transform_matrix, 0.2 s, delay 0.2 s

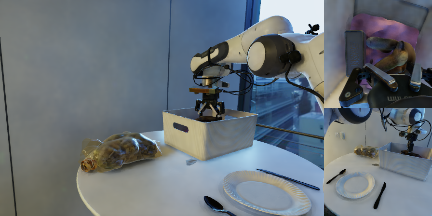R 620 -357 113, -2 1 -100, 99 13 -2, 88. Camera 35 476 327, 74 -65 -15, -66 -75 3
matrix: -0.125 0.992 -0.021 0.620 0.992 0.125 0.013 -0.357 0.015 -0.019 -1.000 0.113; gripper: 0.088

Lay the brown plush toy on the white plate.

matrix: -0.122 0.993 -0.001 0.626 0.993 0.122 0.002 -0.359 0.002 -0.001 -1.000 0.109
